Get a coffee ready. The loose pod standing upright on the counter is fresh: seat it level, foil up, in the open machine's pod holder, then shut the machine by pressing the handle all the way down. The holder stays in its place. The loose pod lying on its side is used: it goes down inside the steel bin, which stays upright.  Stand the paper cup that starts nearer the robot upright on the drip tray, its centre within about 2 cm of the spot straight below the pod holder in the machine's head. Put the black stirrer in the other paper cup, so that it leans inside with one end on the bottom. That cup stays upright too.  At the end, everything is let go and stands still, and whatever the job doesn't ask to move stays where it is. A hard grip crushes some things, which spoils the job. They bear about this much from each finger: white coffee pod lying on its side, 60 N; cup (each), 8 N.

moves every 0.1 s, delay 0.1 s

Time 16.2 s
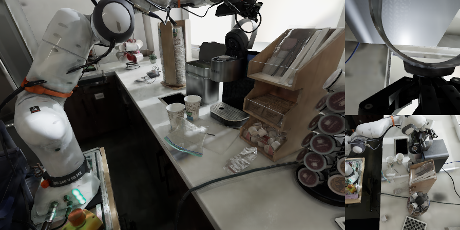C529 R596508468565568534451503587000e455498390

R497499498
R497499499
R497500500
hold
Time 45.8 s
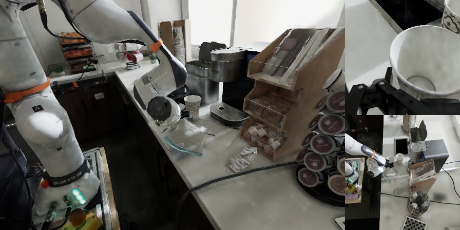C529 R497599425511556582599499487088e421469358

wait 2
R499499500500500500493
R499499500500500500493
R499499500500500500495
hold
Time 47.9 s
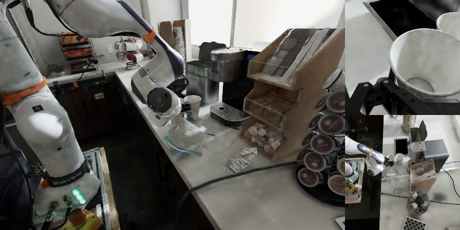C529 R499590426512554583599498488080e416468353

R494487497
R494496496
R495502496497500502500
R496504496497500502500
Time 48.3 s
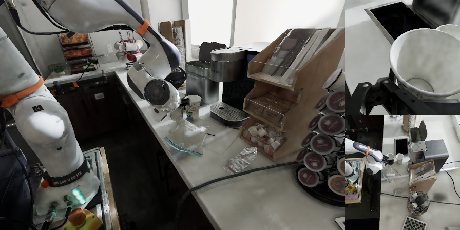C529 R498585426512553584599497487080e411467349

R497504496497500502500
R498503497
R499501498
hold
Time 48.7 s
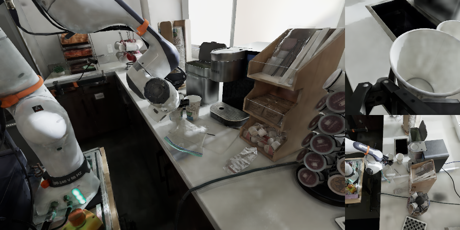C529 R497586426511556582599498488080e411467348

R500499498
R500499498
hold
hold
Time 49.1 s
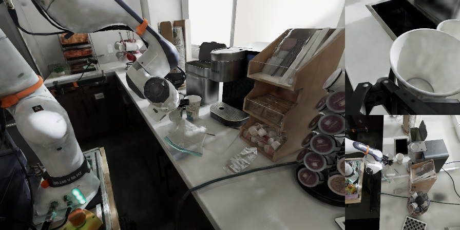C529 R497586425511556582599499488080e410467348

hold
hold
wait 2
R511496496
R521492491500501500500
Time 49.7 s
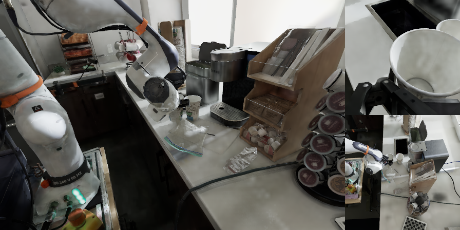C529 R497586425511556582599499487080e410467348

R538488486
R551485483501503500500
R561487484502503501500
R566492486501503501500
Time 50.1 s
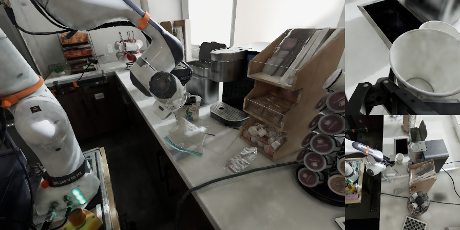C529 R506581420514556582599497485080e411468348

R569499496
R570503506500502502500
R568507521
R566510532499501502500
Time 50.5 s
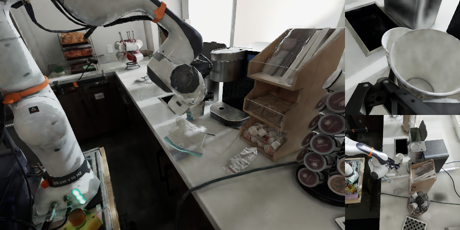C529 R523577418518555582598497481080e419469354

R563512543500502502500
R560514551
R556518556500502501500
R554521558
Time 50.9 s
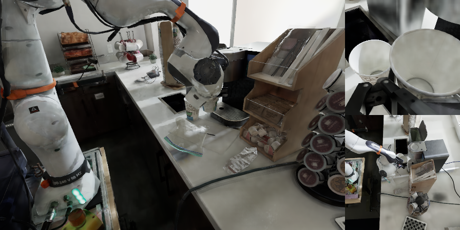C529 R539577427519556581598498479080e430473364

R550524553500502501500
R547525547
R539524537500503500500
R532521529500503499500
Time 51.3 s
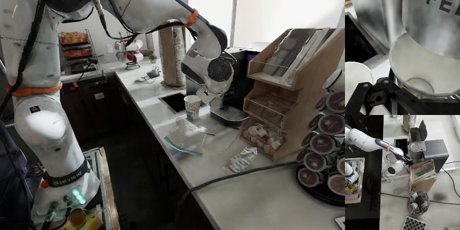C529 R549581441518556581598500478080e440479374

R524518523
R519515520
R515515518
R513516517
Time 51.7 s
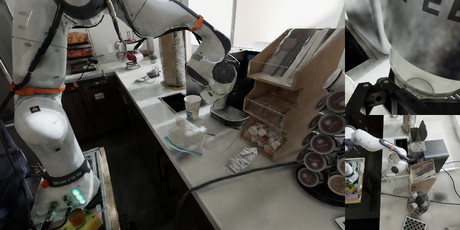C529 R554584446519556581597500477080e444483378

R510518513
R508519509
R506519505
R504518502
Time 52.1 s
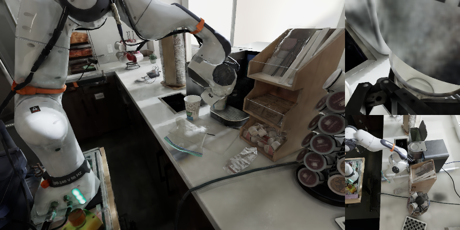C529 R554587447519556581597501477080e446484379

R504515502499501498507
R504512503499500497507
R504510503500500497505
R504509503
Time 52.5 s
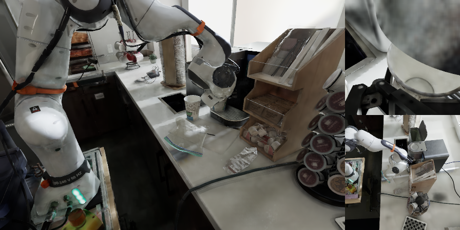C529 R554589447519556580597501476088e446485380

R504509503
R504509503
R504509503
R503507503
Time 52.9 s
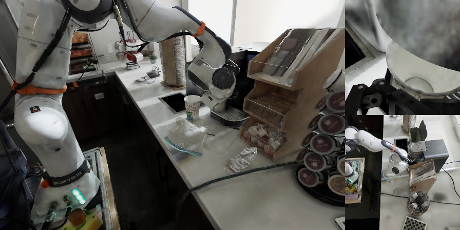C529 R555590447520555581597500476088e447485380

R503503503
R503500503
R503498502
R502498501
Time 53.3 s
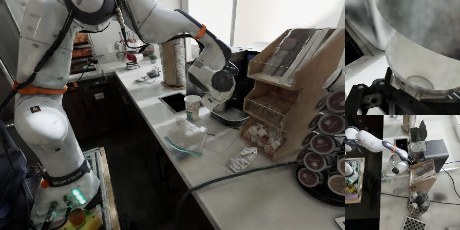C529 R555591447520555581597499476088e447486381

hold
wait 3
R496500496
R493499492
R490498486
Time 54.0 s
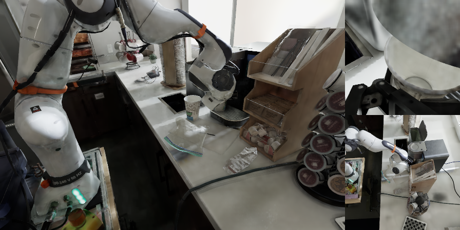C529 R555591447521556581597498476088e447486381

R486496482
R484491478
R482485476
R480477470
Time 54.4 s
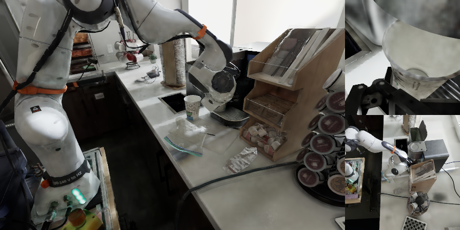C529 R555592443522556580597498474088e447485380

R477472465
R474471464500496500500
R471472466500495500500
R465477470497490499500
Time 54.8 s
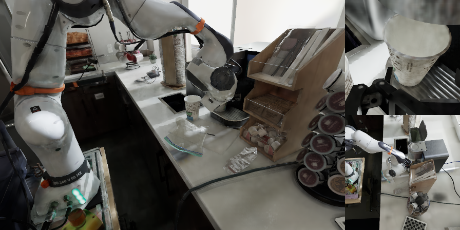C529 R554587434524557578596496474088e443481376

R460482473493485498500
R457489473487477496500
R456493473483472494500
R458498472479467492500
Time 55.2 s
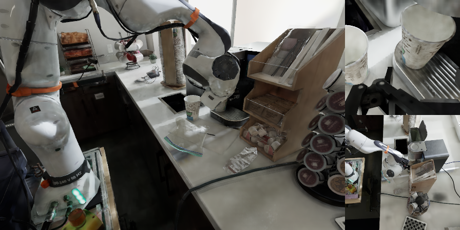C529 R548583426516565574599490488088e438477371

R460503471477464491500
R465507471475462490460
R470509472474461490460
R477511473473460490460
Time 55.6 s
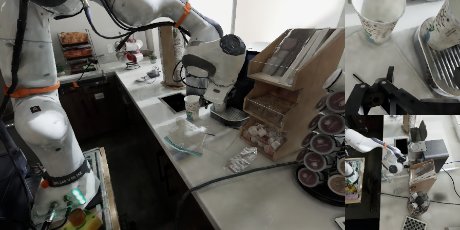C529 R540585417501582557595481525079e436475368

R482512473472460490460
R487513472472460490460
R492515471472461490460
R496515473475465491469
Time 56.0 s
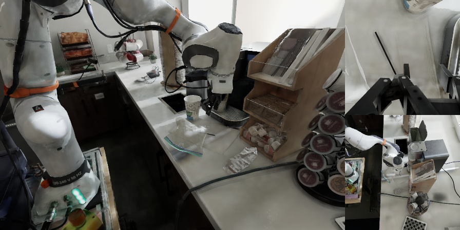C529 R536589410495595530575484564040e434475370

R499515474477468492478
R499513478481474494488
R499511481485479495500
R497507485490486497500
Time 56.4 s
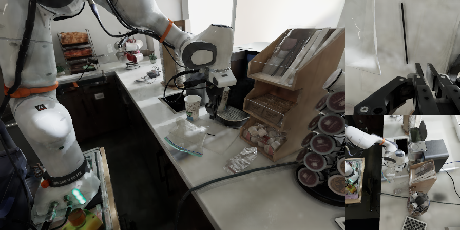C529 R537593405499600507552495585013e434476372

R495504488494491499500
R494502489497495501500
R494501490498496501500
R494501491498496501500
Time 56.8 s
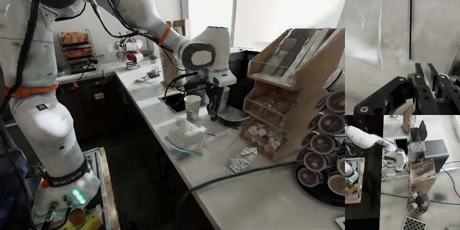C529 R538595404501600502547498588013e435476373

R493501492498496501500
R493500494498497501500
R494499496
R495498498
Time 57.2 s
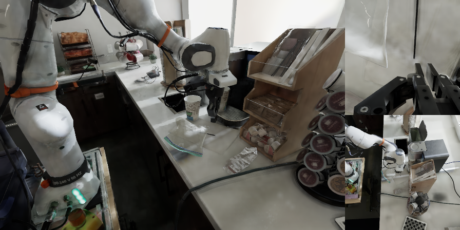C529 R537595402501600500544500590013e435476373

R496497499
R497496500
R498497500
R498498500
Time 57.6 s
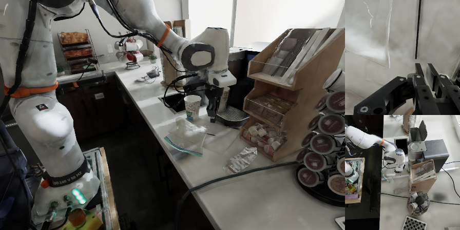C529 R537595402501600500543500590013e434476373

hold
hold
hold
hold
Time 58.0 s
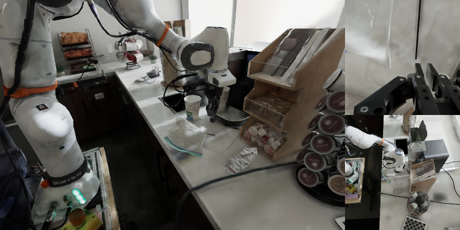C529 R536595402500600500543500590013e434475372

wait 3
R501514501
R500529500
R501540501
R503546502
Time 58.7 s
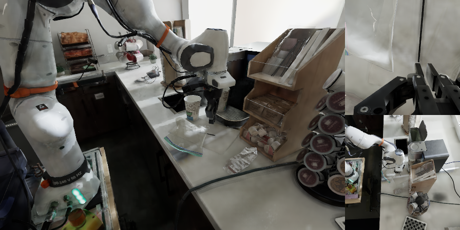C529 R535597401499600499543501590013e434476373

R506541503
R507532503
R508524502502502498500
R508519502503502498500
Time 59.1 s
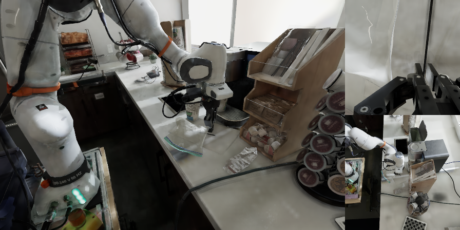C529 R534607401498600498543503590013e438479377

R508518502503502498500
R508519502503501498500
R508516502502501498500
R507513502502501498500
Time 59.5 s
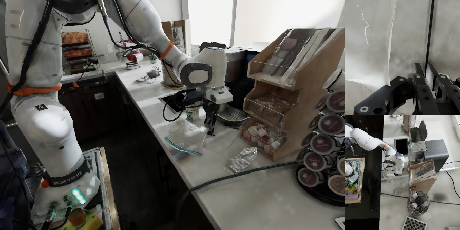C529 R534611401498600498543502590013e439480378

R507510503502501498500
R507507503503501498500
R508507503503501498500
R508507502503501498500
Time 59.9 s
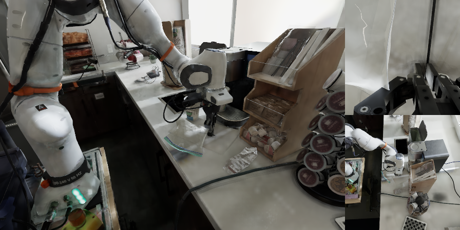C529 R534612401498600499543502590013e440480379

R506506501
R504505500
R502503501
R501501501
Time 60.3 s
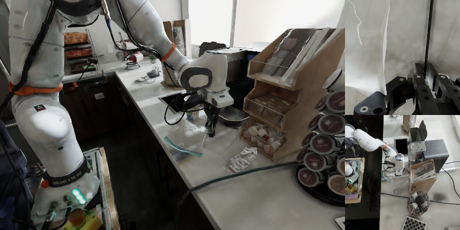C529 R535613401500600501544499590013e441481379

hold
hold
hold
R500501501499500500486
R500501501499500500486
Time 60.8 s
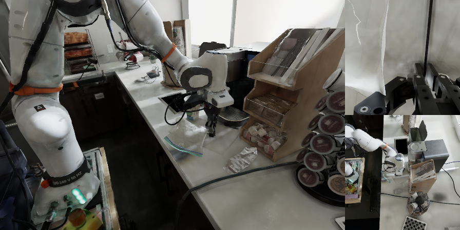C529 R536613402500600501544499590012e441481379

R500501500499500500489
hold
hold
hold
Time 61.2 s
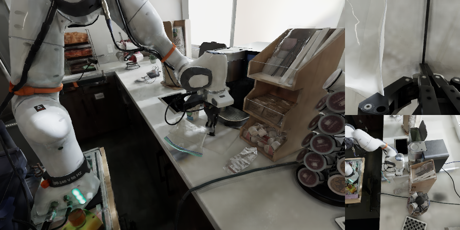C529 R536613402500600501544499590001e441481379

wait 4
R500489499
R500478500
R500455502496501495498
R498434505493502489498
R493411511490503482498
R486398517488504476498
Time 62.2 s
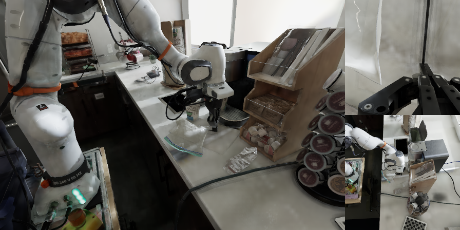C529 R539605402509599492544503590001e437479377

R478395522487504472498
R473398524486504470498
R471405530485505467498
R472412536483505465498
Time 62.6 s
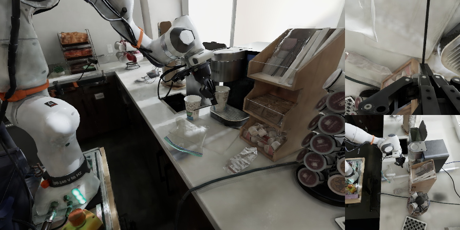C529 R538575411538589474547505588001e424471368

R473431546482505463498
R475447553480505462498
R480468552481504465498
R486484549482504468498
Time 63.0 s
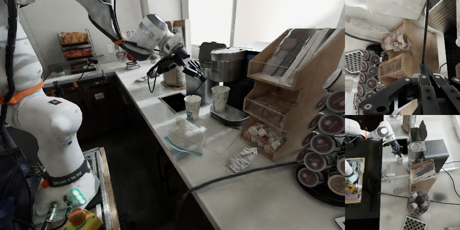C529 R530556425567561458551504586001e417469367

R493495537486504474498
R498499528489504480498
R502496515493503487498
R504491506496502493498
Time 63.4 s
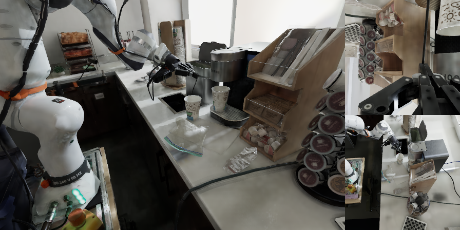C529 R525557438578536449554502584001e418473381

R504487500499502497498
R502485497
R501486496
R500488495
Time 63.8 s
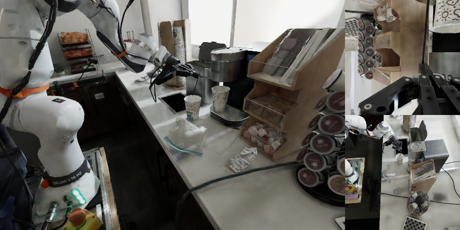C529 R526556440579531448555501584001e419475386

R499491496
R498494496
R498496497
R498499497
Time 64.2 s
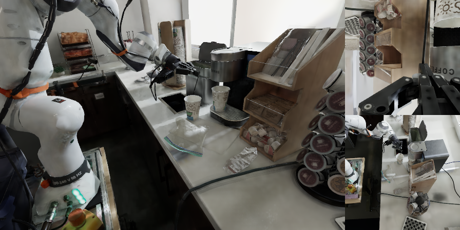C529 R526554439579531447556500583001e419475385

R498501498
R498502498
R498503498
R498502499
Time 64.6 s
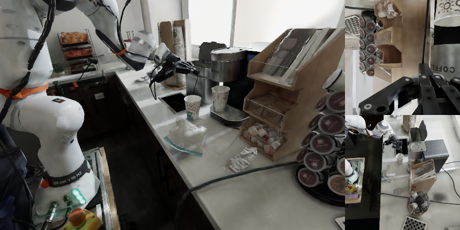C529 R526553439579531447556501583001e418475384

R499502499
hold
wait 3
R498514502
R496528503
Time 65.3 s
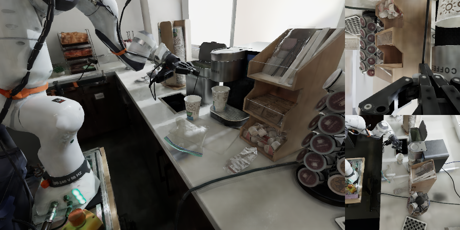C529 R526554438579531447556502583001e418475384

R495545505
R495558508
R497559509
R499555509
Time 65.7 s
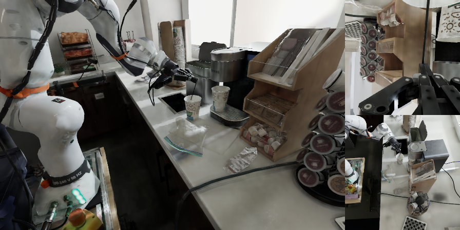C529 R523564438579532447555503584001e419476387

R501543508
R502533507
R503526507502501498498
R503523508503501498498
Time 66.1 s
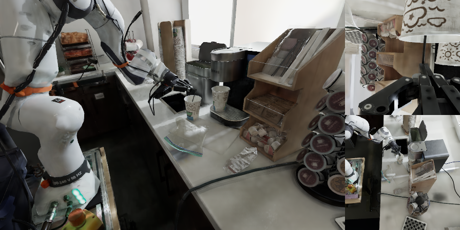C529 R522576439579531447555504584001e421480394

R503523508503500498498
R503524509503500498498
R504519508502501498514
R505514507502501498514
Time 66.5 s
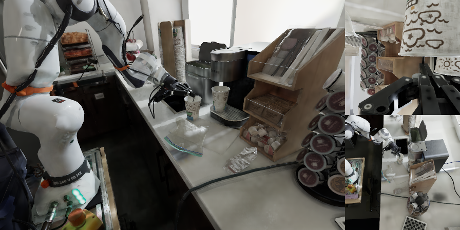C529 R521581439579531447555504584002e421481396

R505509507502501498512
R506506507
R505506507502501498500
R505506506
